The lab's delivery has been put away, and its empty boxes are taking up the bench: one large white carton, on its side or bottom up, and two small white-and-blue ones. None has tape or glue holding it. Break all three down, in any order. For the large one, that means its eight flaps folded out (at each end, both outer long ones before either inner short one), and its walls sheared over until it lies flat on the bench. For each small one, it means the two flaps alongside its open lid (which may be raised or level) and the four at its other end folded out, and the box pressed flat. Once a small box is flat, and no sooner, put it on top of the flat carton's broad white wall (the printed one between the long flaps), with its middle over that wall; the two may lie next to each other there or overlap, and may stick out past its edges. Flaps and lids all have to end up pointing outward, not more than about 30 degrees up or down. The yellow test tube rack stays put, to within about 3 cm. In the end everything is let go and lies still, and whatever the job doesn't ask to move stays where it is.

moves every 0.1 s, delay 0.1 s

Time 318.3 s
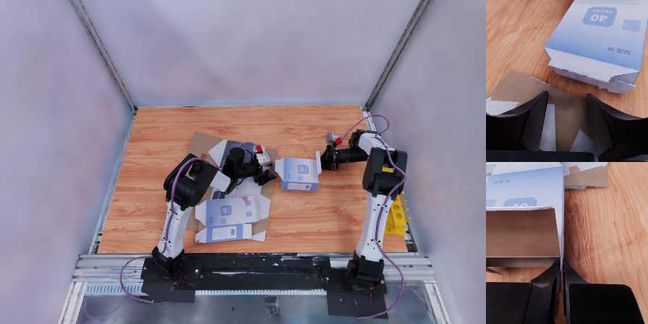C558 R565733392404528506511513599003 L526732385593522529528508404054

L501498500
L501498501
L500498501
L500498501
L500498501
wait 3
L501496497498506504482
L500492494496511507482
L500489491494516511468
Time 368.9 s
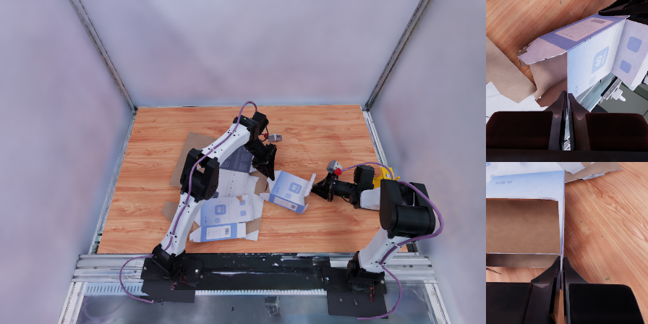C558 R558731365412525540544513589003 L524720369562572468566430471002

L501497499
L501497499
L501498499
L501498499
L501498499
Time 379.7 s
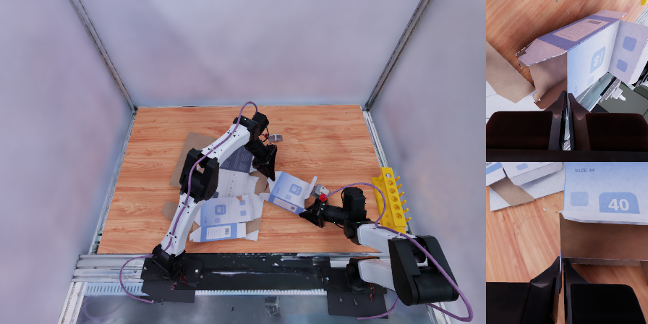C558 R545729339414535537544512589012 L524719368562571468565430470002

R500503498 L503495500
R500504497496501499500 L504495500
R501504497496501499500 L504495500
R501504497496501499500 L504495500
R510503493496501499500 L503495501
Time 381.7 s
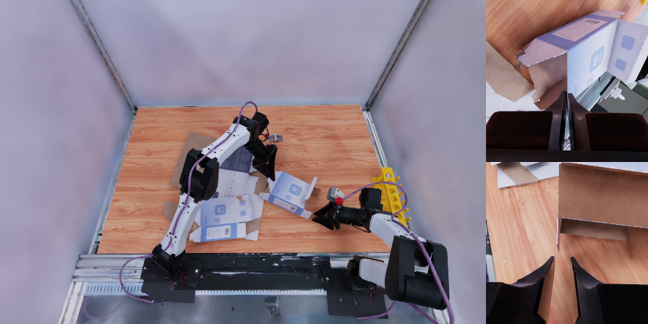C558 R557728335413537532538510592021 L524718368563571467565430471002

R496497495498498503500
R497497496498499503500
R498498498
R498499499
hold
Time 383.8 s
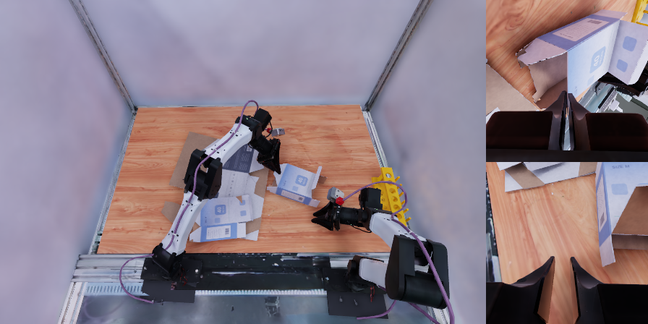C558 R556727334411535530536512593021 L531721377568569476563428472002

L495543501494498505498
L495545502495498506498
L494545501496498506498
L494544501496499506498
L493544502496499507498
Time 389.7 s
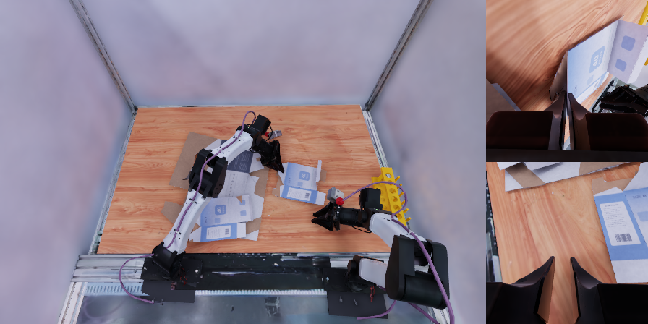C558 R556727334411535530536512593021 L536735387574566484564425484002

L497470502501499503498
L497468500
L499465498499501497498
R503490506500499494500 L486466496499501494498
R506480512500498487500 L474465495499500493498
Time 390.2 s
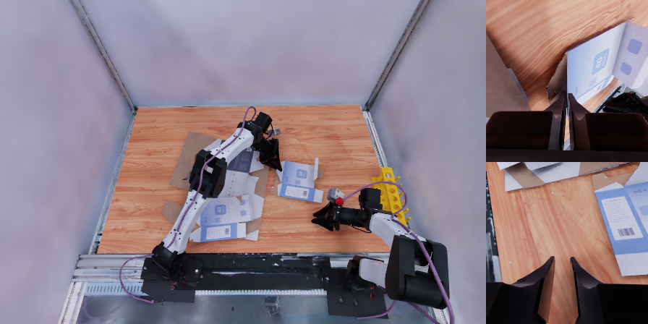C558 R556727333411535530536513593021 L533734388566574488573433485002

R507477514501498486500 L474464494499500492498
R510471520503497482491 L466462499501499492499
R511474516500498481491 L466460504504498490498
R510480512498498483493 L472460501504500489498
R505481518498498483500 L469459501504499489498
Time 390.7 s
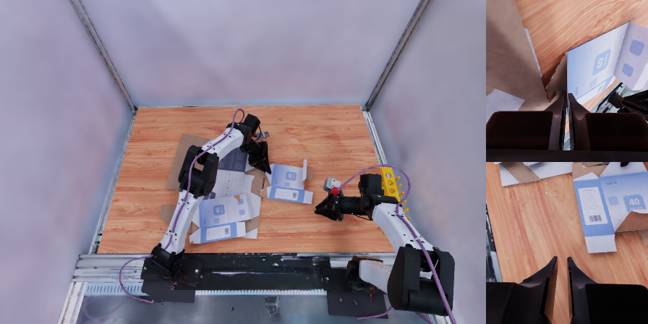C558 R558718339417549527534505594013 L520734385564575487575435491002

R500485522497498484500 L469459503505499489498
R498488522497498486500 L475460501505500489498
R492491530497500489495 L474460501505500489498
R488494534497501491495 L474460502505500488498
R482495539497501492500 L473462500504500489498
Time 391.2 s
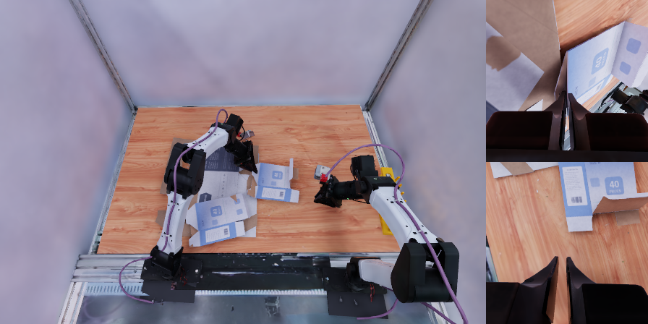C558 R555712346425562522528501596009 L507733385565576491575435493002

R479492546499501493500 L470464500504500489498
R479490550501501493500 L468467499504500489498
R479489550502501494500 L468468497504500489498
R476491549502501494495 L466471496503500489498
R473493545501501495495 L465473497504500489498
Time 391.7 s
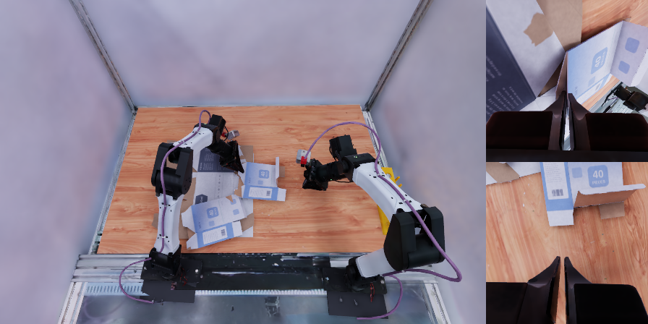C558 R546711359430569516525503597004 L493732385566575495575434496002

R473495540501501495500 L467474496504500490498
R468497533501501496500 L467474496504500490498
R465499528500502497500 L467474496505501491498
R462500525500502498500 L467476496505500491498
R459500527501502498500 L466479496504500491498
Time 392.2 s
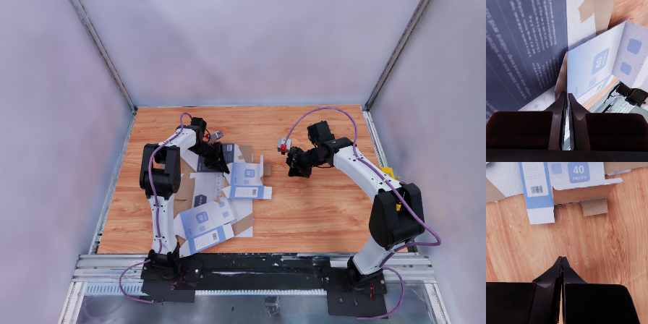C558 R533710369433573513522503598000 L478732384567574498574433500002

R458500528502503499500 L467481495504500492498
R458499530503503499500 L469482496504500492498
R471498525504503500500 L481482495504501493498
R474497525504503500500 L485485496504501494499
R478497524504503500500 L489487496504501495499
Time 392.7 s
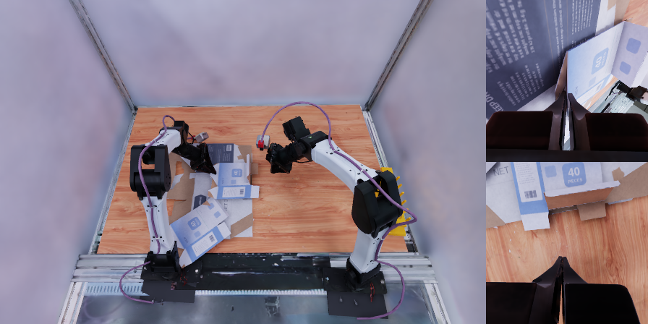C558 R519712373435575510520504598000 L465732384570572501572430502002

R476496525504503501500 L489488497504501495499
R476498521503502501500 L488489497503501495498
R480499517503502500500 L488490498503501496498
R483498517503502500500 L489491498503501497498
R486497516503502500500 L491492499502500497498
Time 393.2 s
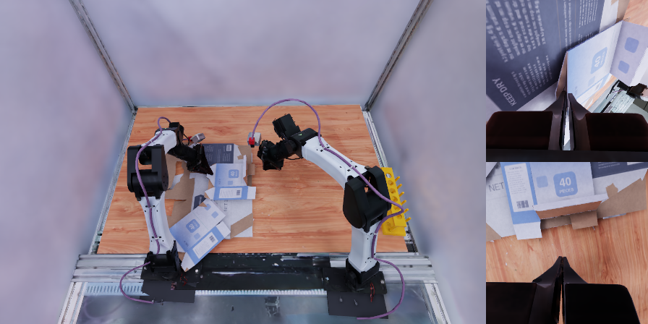C558 R512712377435575511521503598000 L462732383571570502570429501002

R488497515503502501500 L492492499502500497498
R492498513502502501500 L494495499502500497498
R494499512 L495498499502500497498
R495498512503502500500 L495500500502500497498
R496498511503502500500 L496500500502500497498
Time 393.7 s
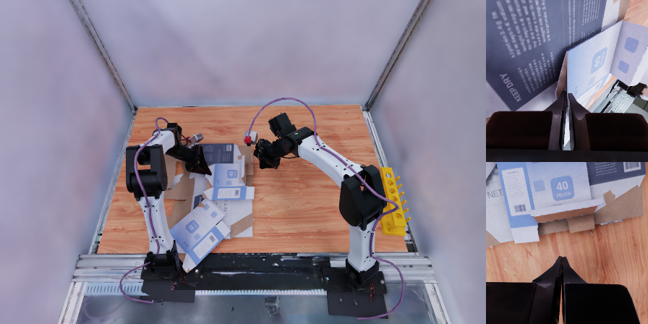C558 R509712378435575512521503598000 L461732383572570502570428501002

R496497511503501501500 L496499500502501498498
R496497511503501501500 L496499500
R496497510 L496499500
R497499508 L496499500
R498499505 L496499500
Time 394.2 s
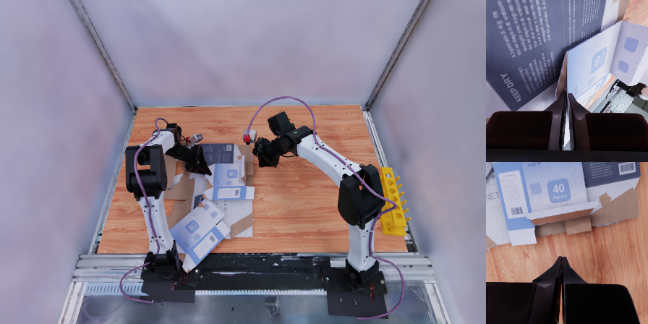C558 R508712380436575513522502598000 L461732383572569502569428501002

R499499504 L496499500
R499498503 L497499500
R499498502 L498500500
R499499502
hold
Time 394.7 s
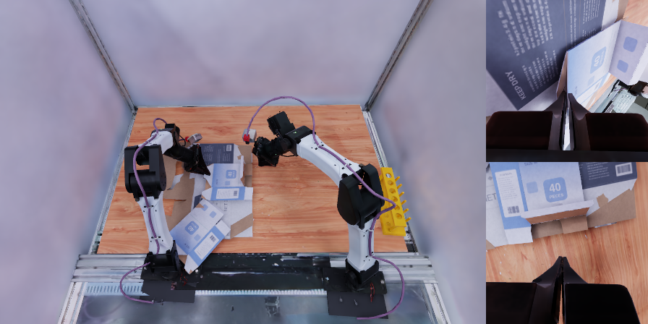C558 R508712381435575514522501597000 L460732383573568503569427499002

hold
hold
hold
R492500500 L494498504
R483501501 L486497508
R474502502 L478497508
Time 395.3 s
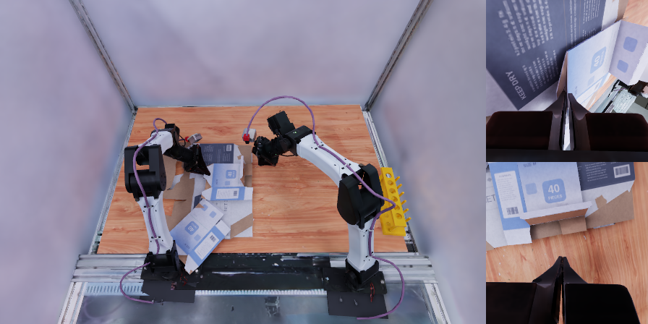C558 R507711382435575515522500597000 L459732383573568503568427499002

R470504500 L472497509
R472505499 L472497507
R478504500 L474497507503501502498
R484502500 L479497506503502502498
R491502500 L486497506503502502498
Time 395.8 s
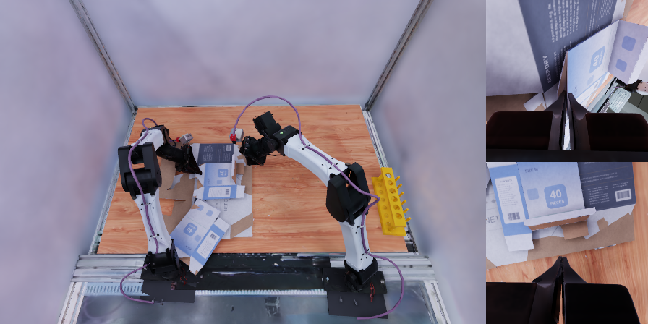C558 R496712382434574514521500598000 L450732384575567503567425503002

R493502498 L492498506503502502498
R494503497 L496499505503502502498
R492503498 L497500506504502502498
R492504497498501498500 L497501506504502502498
R492505496497501498500 L497502506504502502498
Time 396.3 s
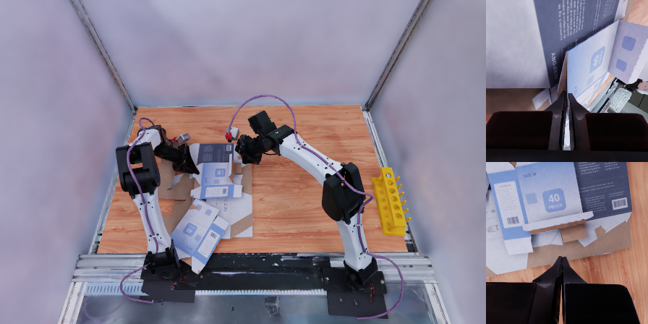C558 R492712384434573516522499598000 L448732384575567503567425502002

R494506495497500498500 L497502505503502502498
R497505495497500498500 L497502505503502502498
R500505494497500498500 L497502504503502502498
R502504494497500498500 L497502504503502502498
R502503494498500498500 L497502504503502502498
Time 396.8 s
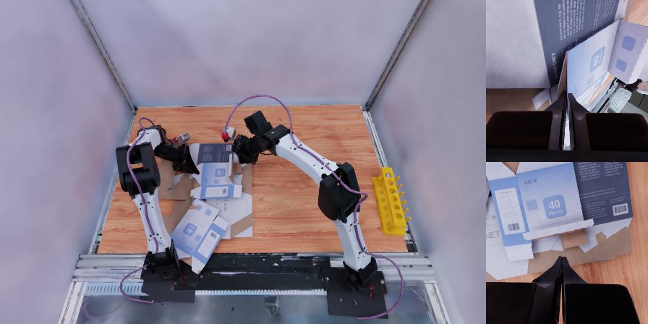C558 R490712384434573516522499597000 L448732384575567503567425502002

R502503495498500498500 L497502504503502502498
R502503495 L497502504503502502498
R502503495 L498502504503502502498
R501502496 L498502504502501502498
R501501498 L498502503
L498502503
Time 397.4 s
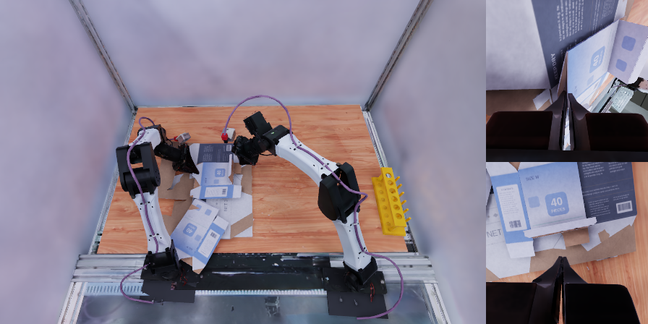C558 R490713383435575514522500598000 L448732384575566503567425500002

L498502503
L498502503
L499502502
L499502502
L499502502
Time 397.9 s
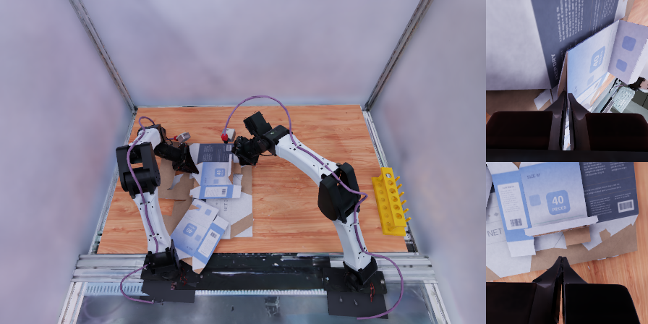C558 R490713383435575514522501597000 L448732385574567503567426499002

L499502502
L499502502
L499502502
L499502502
L499502502
L499502502
L499502502
R485497500 L499502502
R470495499 L499502502
R461494498 L499502502
R459509494 L499502502
R465524493497501498500 L499502502
R476529497496502497500 L499502502
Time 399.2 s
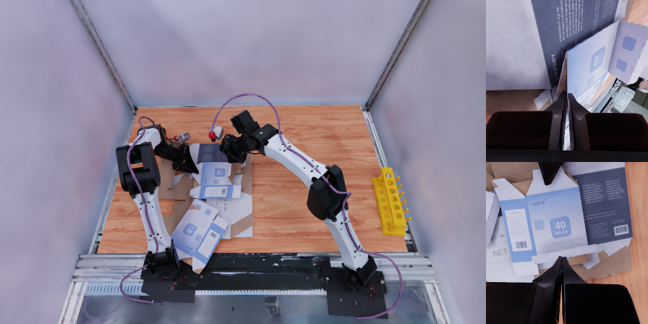C558 R478710383433573515521498598000 L448732385574567503567426499002

R480533502497502497500 L499502502
R481531504498502498500 L499502502
R498516503 L499502502
R514502499 L499502502
R529495498 L499502502
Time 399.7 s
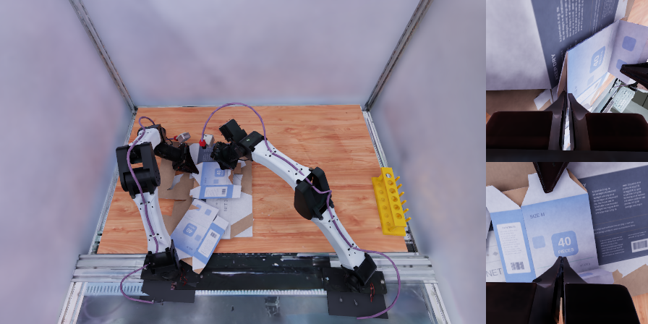C558 R471723383436576513522502598000 L448732385574567503567426499002

R539488500 L499502502
R536480506505500505500 L499502502
R530477511508499507500 L499502502
R520480510508498508500 L499502502
R516491505506498505500 L499502502
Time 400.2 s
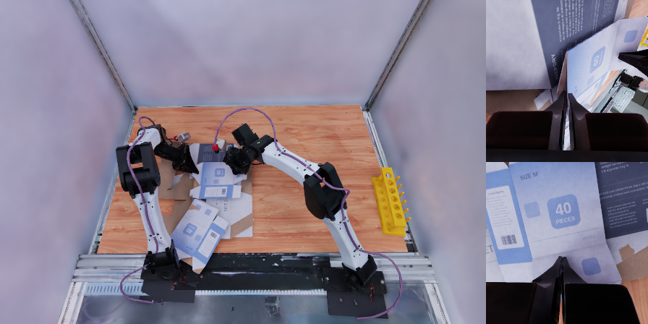C558 R484727381439578512525504597000 L448732385574567503567426499002

R511496503504497504500 L499502502
R507496501504497504500 L499502502
R506492502504497505500 L499502502
R508494501503498504500 L499502502
R509495500503498503500 L499502502
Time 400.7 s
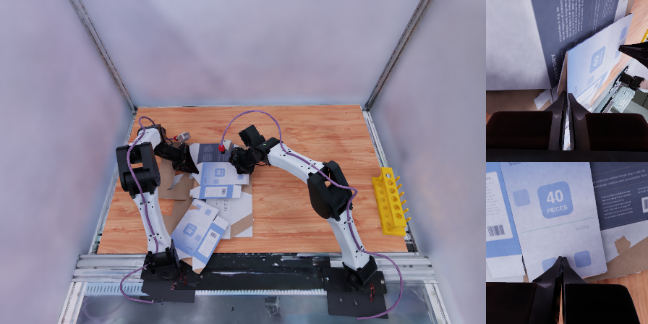C558 R487730382437577513524503597000 L448732385574567503567426499002

R509497499502498502500 L499502502
R509500499 L499502502
R509502499 L499502502
R509502498 L499502502
R509502497 L499502502
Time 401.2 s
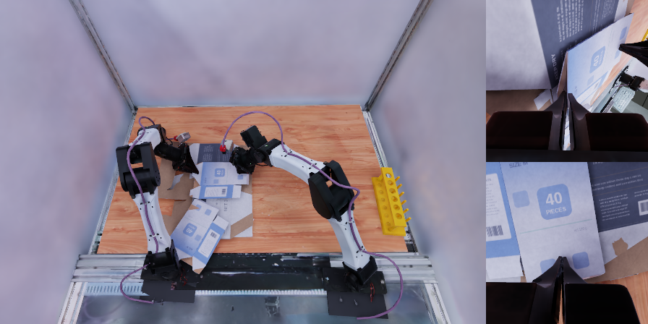C558 R487730383435574515523501597000 L448732385574567503567426499002

R510502496 L499502502
R511502496 L499502502
R511502496 L499502502
R511502496 L499502502
R510502495 L499502502
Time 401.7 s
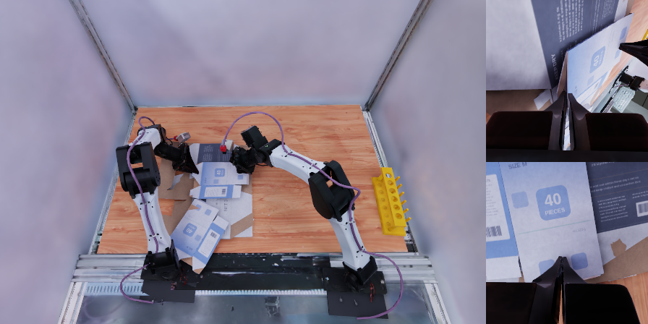C558 R487730383434574515522500597000 L448732385574567503567426499002

R508502495 L499502502
R506503496 L499502502
R504503496 L499502502
R502503496 L499502502
R502503496 L499502502
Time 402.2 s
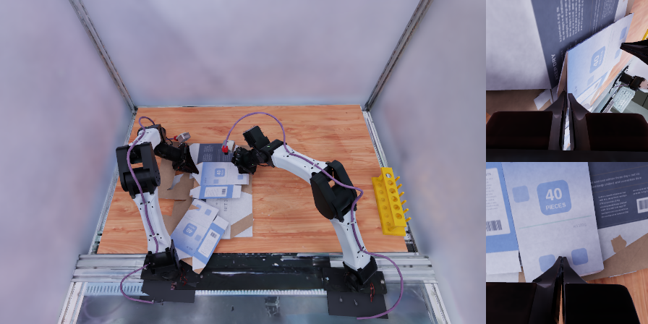C558 R489730383434574515521500598000 L448732385574567503567426499002

R502503497 L499502502
R502503498 L499502502
R502503498 L499502502
R501503498 L499502502
R501503499 L499502502
R501503499 L499502502
R501502499 L499502502
R501502499 L499502502
R501502499 L499502502
R501502499 L499502502
R501502499 L499502502
R501502500 L499502502
L499502502
L499502502
L499502502
R500503500 L499502502500500501514
R500504500 L499502502500500501512
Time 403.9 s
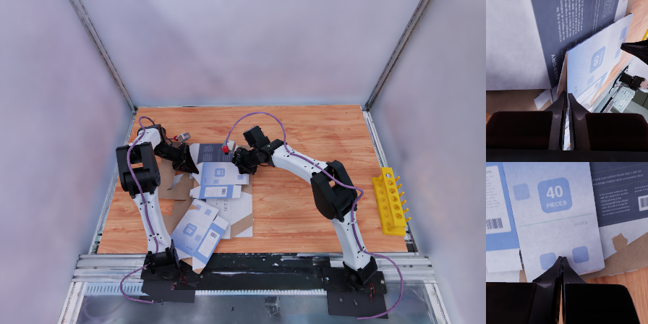C558 R489730383434574514522500598000 L448732385574567503567426499003

R500504500 L488491501500500501510
R499504501 L481476499
R500504501 L474469497499499497500
R500504501 L486459490494499496500
R499502503 L506449482489500495500
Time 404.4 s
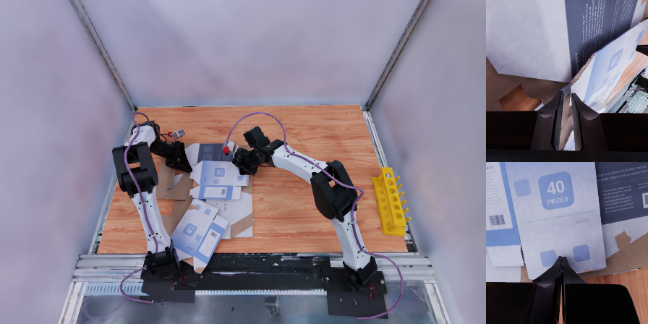C558 R490730382435575513522502598000 L438733388566575506575434494013

R498501503 L531454479488500492487
R498501503 L546461480489500490487
R498501503 L548479482490498488493
R499501503 L542488483491496488500
R499501503 L534493486493494488500
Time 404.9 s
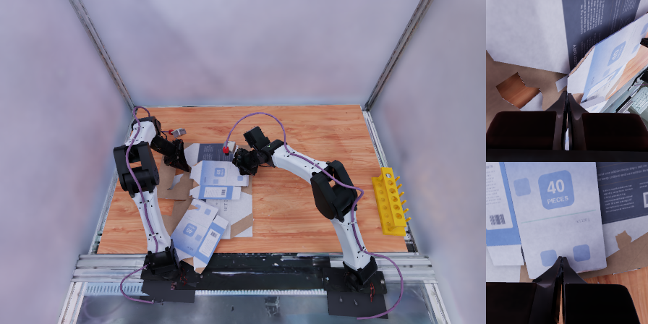C558 R490730382435575513522502598000 L440731386562578498578438493000

R499501503 L524491492495493488500
R498501503 L519488496496493488500
R500503501 L518487496496494487500
R500503501 L517488495495494487500
R500503501 L519488494495495487500
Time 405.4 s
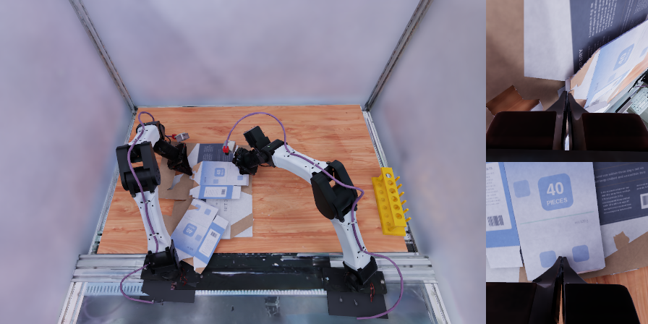C558 R490730382435574514522501598000 L441735385562578498578438494000

R500503501 L519490492494495487500
L518490490493495487500
L518491490493495487500
L519493489493495487500
L519495489493495487500
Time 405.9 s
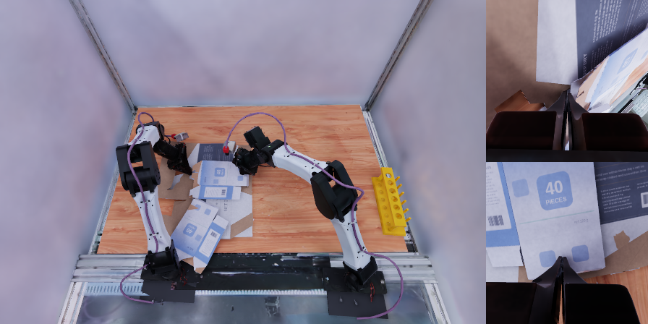C558 R490730382435575514522501598000 L440737386562579500578438494000

L519495489493495487500
L519494489493496487500
L519494489493496488500
L519494489493496488500
L519494489493496488500
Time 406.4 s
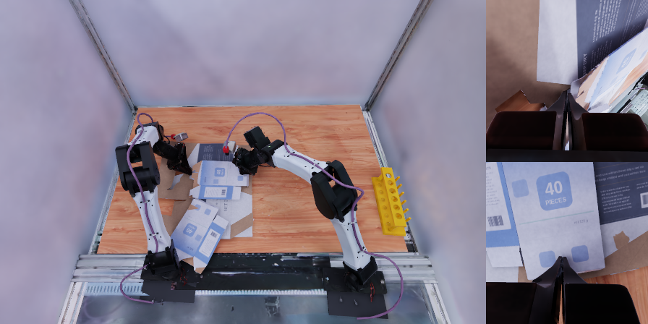C558 R490730382435575514522501598000 L440737386563578500577437494000

L519494489493496488500
L518494489493497489500
L516494490493497491500
L516494490493497491500
L516494490493497491500
L516494490493498491500
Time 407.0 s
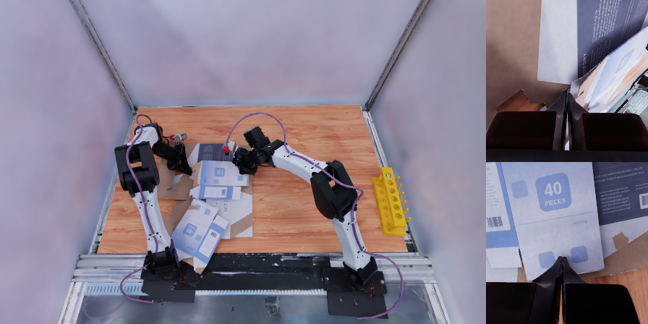C558 R490730383435574514522501598000 L440737386565576501576435496000

L516494490493498492500
L516495490494498492500
L516495490494498492500
L516495490494498492500
L516494490494498492500
L515494490494499492500
L516494490494499492500
L503492494494499492500
L491490499494499492500
L486480501495499492500
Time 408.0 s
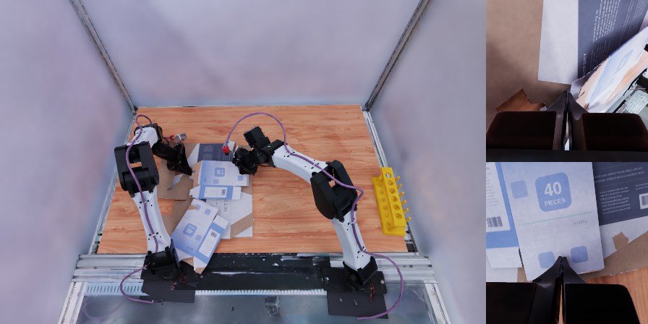C558 R490730383435574514522501598000 L440737386566575501575434498000

L485469501497499494500
L495456502499499495500
L508446503501500496500
L528449503499499494500
L538457501498499493500
